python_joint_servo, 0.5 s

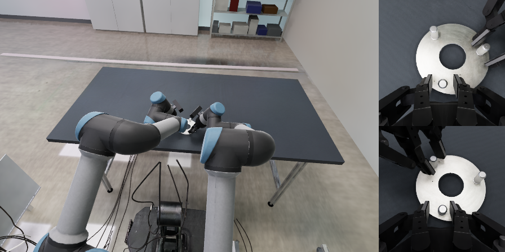R joints -179 -40 78 -144 -63 -57, 790 9 32, 25 46 -85, 88 -47 0, 34. L joints -195 -37 72 -144 -107 40, 823 98 33, 24 -37 -90, -85 -53 0, 34. Camera -82 -15 947, 70 3 -71, 8 -100 3
right.servo_j([-3.131, -0.695, 1.357, -2.519, -1.092, -0.998])
right.gripper.move(0.034)
left.servo_j([-3.400, -0.654, 1.253, -2.509, -1.874, 0.700])
left.gripper.move(0.034)

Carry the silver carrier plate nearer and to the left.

right.servo_j([-3.131, -0.695, 1.353, -2.513, -1.092, -0.998])
right.gripper.move(0.000)
left.servo_j([-3.400, -0.654, 1.248, -2.502, -1.876, 0.709])
left.gripper.move(0.000)
